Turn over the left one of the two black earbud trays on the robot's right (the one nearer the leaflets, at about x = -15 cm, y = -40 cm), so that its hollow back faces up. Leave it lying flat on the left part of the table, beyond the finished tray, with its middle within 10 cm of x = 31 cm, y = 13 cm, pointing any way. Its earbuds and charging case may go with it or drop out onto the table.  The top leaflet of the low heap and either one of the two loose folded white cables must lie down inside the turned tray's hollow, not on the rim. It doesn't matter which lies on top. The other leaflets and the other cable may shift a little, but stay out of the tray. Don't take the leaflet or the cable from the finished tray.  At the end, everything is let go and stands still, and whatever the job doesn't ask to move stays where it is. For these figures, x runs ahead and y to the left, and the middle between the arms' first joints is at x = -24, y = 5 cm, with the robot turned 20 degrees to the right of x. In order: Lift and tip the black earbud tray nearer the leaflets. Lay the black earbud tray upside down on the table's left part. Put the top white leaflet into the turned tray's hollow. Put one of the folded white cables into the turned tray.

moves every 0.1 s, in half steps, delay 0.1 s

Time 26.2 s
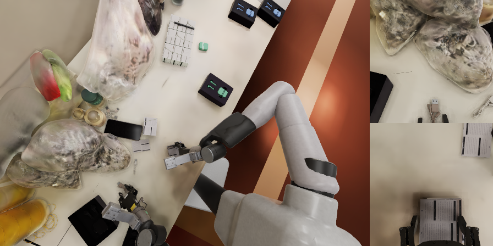C576 R529690229463593492476499597070e614611284 L467692188449577538559500580035e540642094

R498506501 L496510506
R500508500 L496512506
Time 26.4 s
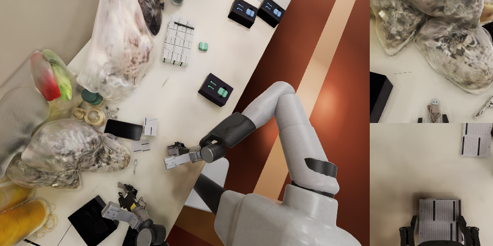C576 R529691229463593492476499597070e614611284 L466693189449577538560500580035e540642094

R502506499 L496512506
R502504499 L498506505
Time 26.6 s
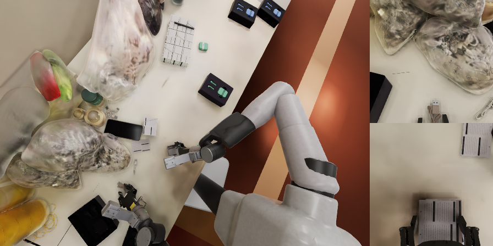C576 R529691229463593492476498597070e614611284 L466694189449577538559500580035e540642094

L502504504
L504502503
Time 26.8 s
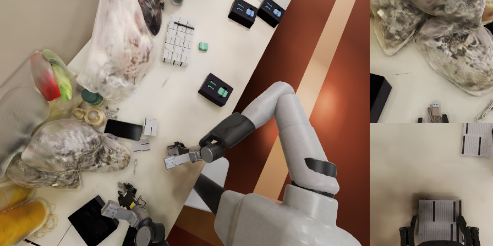C576 R529691229463593492476498597070e614611284 L466694189448577538559500580035e539642095

L503502501
L503502501
L503502501
L503502501
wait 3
R500502500502502499492 L502502499500500500464
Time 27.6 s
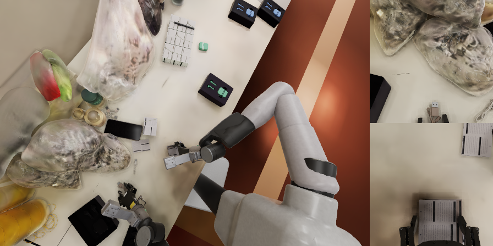C576 R529691229463593492476498597070e614611284 L466694189449577539560500580035e539642095

R500500500502502499492 L502502499500500500464
R502500499499500498494 L500502500498500501477
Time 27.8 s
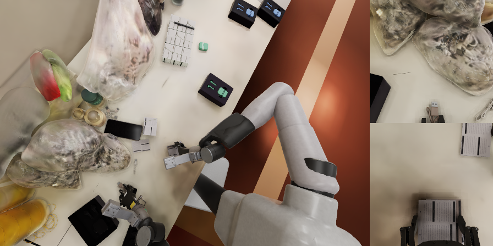C576 R529691229463593494477497597064e613612284 L466694189449577539560499580018e539642095

R504502498 L497500499498500501483
L497500499500500500483
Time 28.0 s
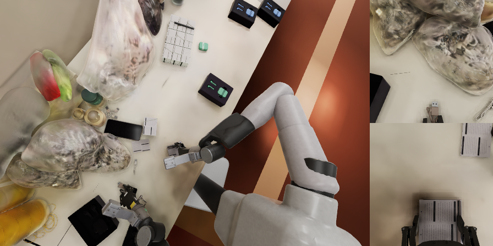C576 R529691229463593493477498597064e613612284 L466694189449577538560500580018e539642095

L500500500500498500483
R496476497 L499470498
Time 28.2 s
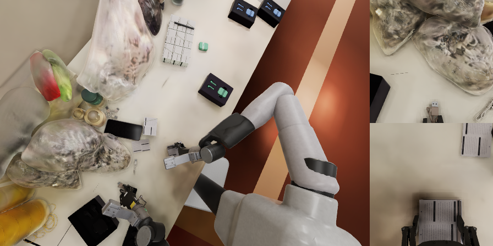C576 R529691229463593493477498597064e613612284 L466694189449577538560500580018e539643095

R491452496500498500500 L499442498
R458432483500494509500 L482410496
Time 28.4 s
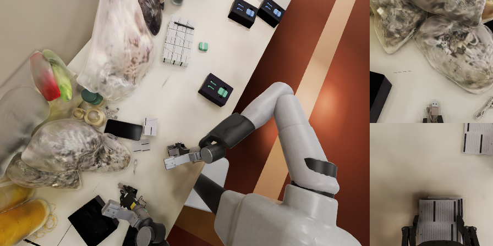C576 R529688228465593492476500597063e612612284 L467690188449578537559500581018e539643095

R437428473499492512500 L471398488
R432440463495490512500 L454412476
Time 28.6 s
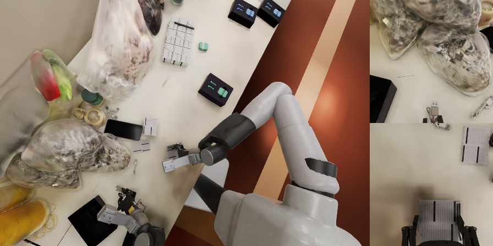C576 R525682225463592490473499596063e610613283 L465681187450578537559500580018e538642095

R435452463495490512500e448516495 L448434468e459468471
R443464466496492511500e447508497 L450448462e454460462
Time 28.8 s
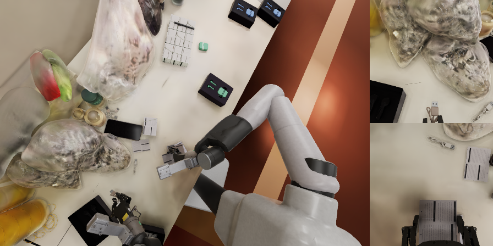C576 R519677221460591486470501595063e605615283 L461675184450578538559498580018e535640093

R443468466499492512500 L441460458499500507490
R443472462498490510500 L440472456
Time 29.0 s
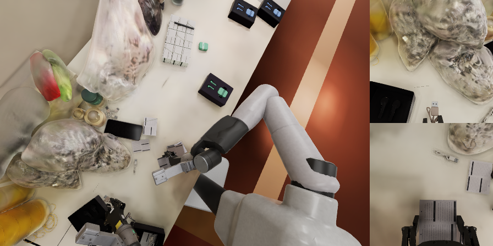C576 R513674218458589485467500594063e600617282 L456671181449577539560499580018e531636089

R445474461496490509500 L440480452
R447478462496492509500e444498495 L440496452e468454462
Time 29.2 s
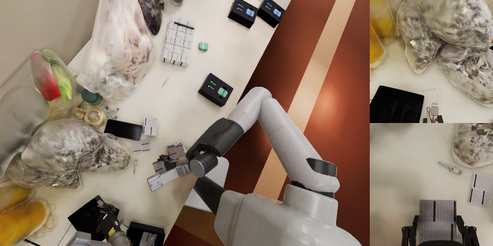C576 R508672213456588481463501593063e595619281 L450670176449577539560500580018e529632086

R450482462497494508500e440492496 L441512454e470452463
R452484466499492507500 L442520451
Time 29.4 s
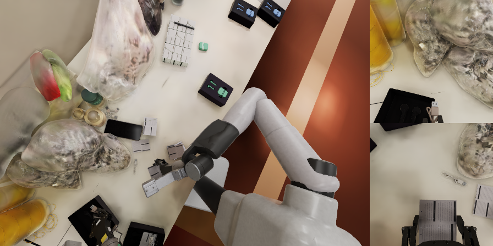C576 R504671209455587479461502592063e590619280 L445672172449577539560499580018e526628083

R461486471501494506500 L455532464
R470492479 L467540474
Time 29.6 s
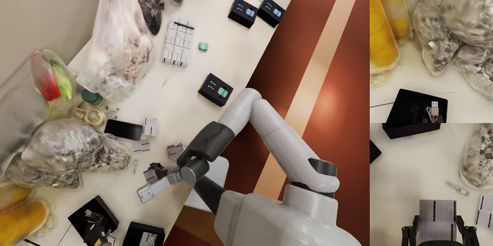C576 R500670206453586478459501591063e586620278 L440675168448576538560500580018e525626081

R479494484499498503500e468482503 L478540482
R482494487e471474510 L480530483
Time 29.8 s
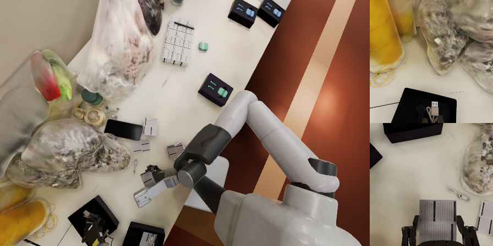C576 R498670203453585476458502591063e583619278 L438680166448577538560500580018e525626080

R487494500 L487516491
R492494502 L493514495
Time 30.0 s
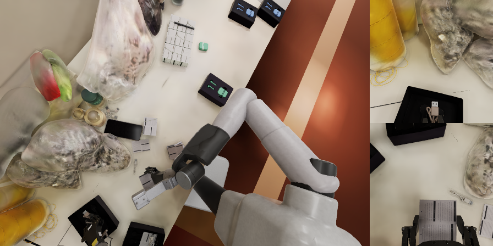C576 R497670203453585477458502591063e581617278 L436682164448577538559500580018e524625080

R496496502 L494514501
R496496502e491478509 L496516502
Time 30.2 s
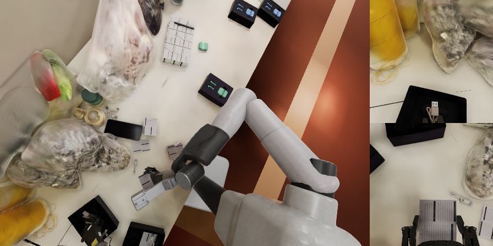C576 R497670203453585477458501591063e580616279 L436684164448577538559501581018e524625081

R496496502e490474512 L499514503
R496496506 L499512503
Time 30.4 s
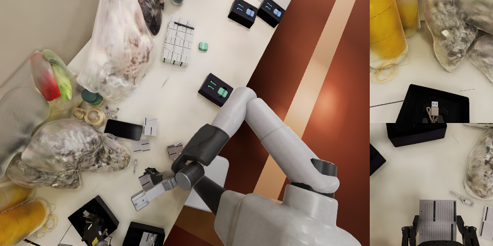C576 R497670203453585477458501591063e580615279 L436685164448577538559501581018e524626081

L499512503
L498512505
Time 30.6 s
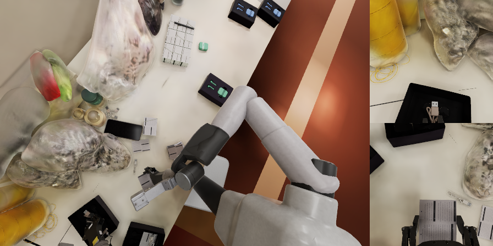C576 R496669203453585477458501591063e579615279 L435687164448577538559501581018e525626081

L498508505
Re493482508 L500502504
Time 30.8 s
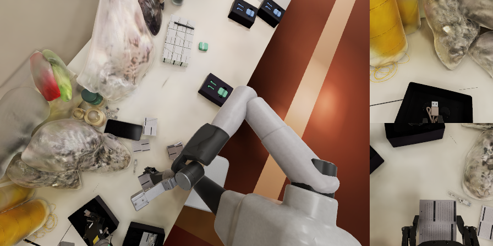C576 R496669203453585477458501591063e579614280 L435688164448577538559501581018e525626081

Re495484507 L500498504
L500498504
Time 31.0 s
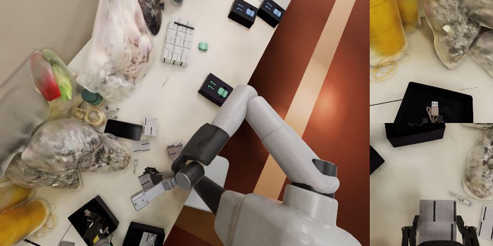C576 R496669203453585477458501591063e579613280 L435688164448577538559500581018e525626081

L500498504
L500498504
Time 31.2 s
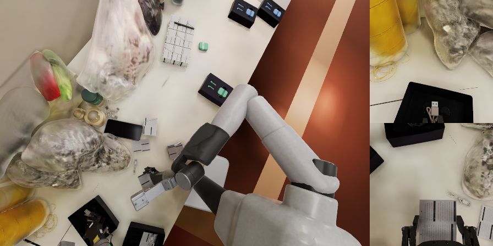C576 R496669203453585477458501591063e579613280 L435688164448577538559500581018e525626081

L500498504
hold
hold
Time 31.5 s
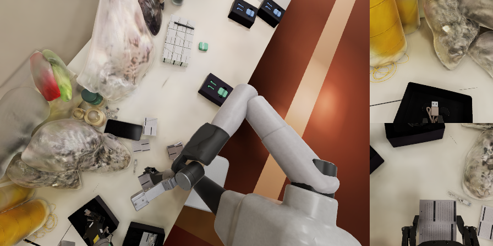C576 R496669203453585477458501591063e579613280 L435688164448576538559500580018e525626081

hold
hold
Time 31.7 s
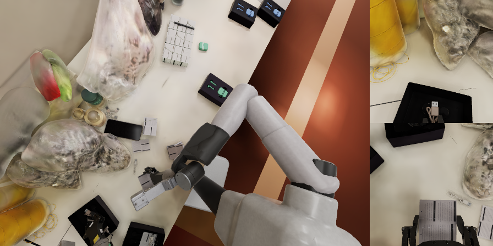C576 R497669203453585477458501591063e579612280 L435688164448576538559500580018e525626081

L500498500500500500514
L500498500500500500514
L500500500500500500512
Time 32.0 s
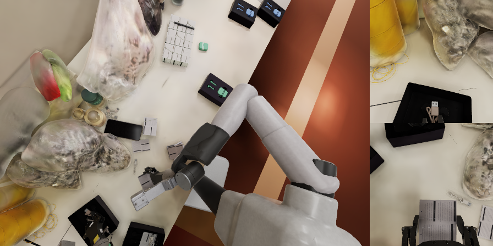C576 R497669203453585477458501591063e579612280 L435688164448576538559500580029e525626081

hold
hold
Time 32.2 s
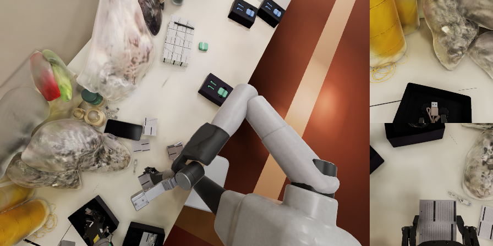C576 R497669203453585477458501591063e579612280 L435688164448576538559500580031e525626081

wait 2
L499472498
L499446498
